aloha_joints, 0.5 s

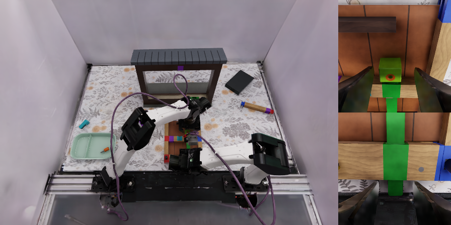R joints 83 91 50 -45 29 81, 84 -52 26, 48 0 -88, 1 -100 0, 45. L joints -55 128 105 -58 -12 -54, 264 -56 35, 25 0 -97, 0 -100 1, 54. Camera -179 23 949, 51 2 -86, 0 -100 -2
[-0.960, 2.237, 1.825, -1.009, -0.203, -0.940, 0.58, 1.445, 1.586, 0.874, -0.783, 0.501, 1.418, 0.48]

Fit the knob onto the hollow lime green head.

[-0.962, 2.231, 1.830, -1.032, -0.203, -0.939, 0.58, 1.452, 1.565, 0.885, -0.808, 0.500, 1.424, 0.49]
